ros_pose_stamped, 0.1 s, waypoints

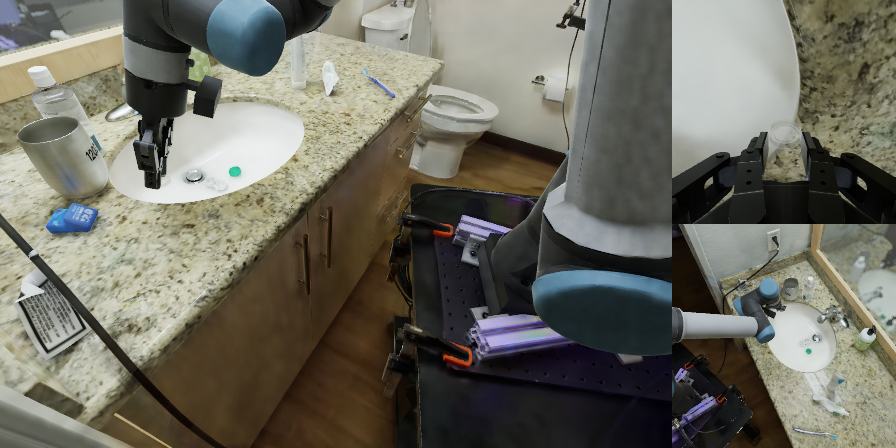R 627 -31 47, 27 19 -94, -28 95 11, 29. Camera 297 349 372, 7 -69 -72, -99 -13 4
pose: {position: {x: 0.6266, y: -0.0306, z: 0.0471}, orientation: {x: -0.132, y: 0.977, z: 0.077, w: 0.149}}
gripper: {position: 0.0292}

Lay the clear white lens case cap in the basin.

pose: {position: {x: 0.6585, y: -0.1171, z: -0.0329}, orientation: {x: 0.055, y: 0.985, z: 0.062, w: 0.153}}
gripper: {position: 0.0147}
